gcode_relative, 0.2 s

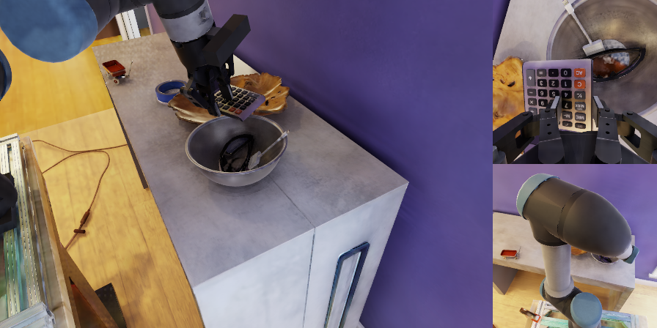R 455 -27 138, 27 11 -96, -85 -43 -29, 37. Camera 223 -538 440, 37 67 -64, 85 -52 -6

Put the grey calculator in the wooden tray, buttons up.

G91 G1 X10.0 Y16.0 Z-0.1 A-1.3 B-0.3 C7.9 S2.9
